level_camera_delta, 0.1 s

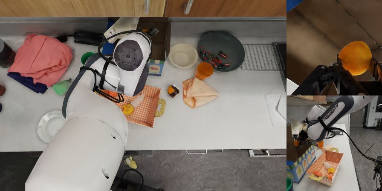R 10 586 442, 13 72 69, 76 -52 40, 46. Camera 795, 0 95 30, 100 -1 0

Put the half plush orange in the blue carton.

R508533545502492483459
